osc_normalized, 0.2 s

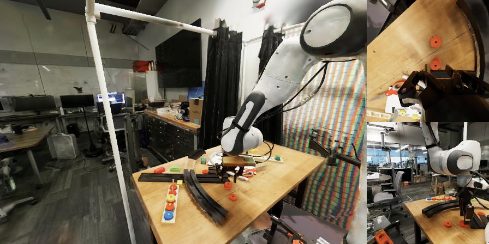R 442 -116 40, 0 0 -100, 71 70 0, 59. Camera 128 480 524, 72 -65 -24, -68 -73 -3

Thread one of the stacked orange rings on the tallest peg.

[0.006, -0.002, -0.055, 0.000, 0.000, 0.000, -0.41]
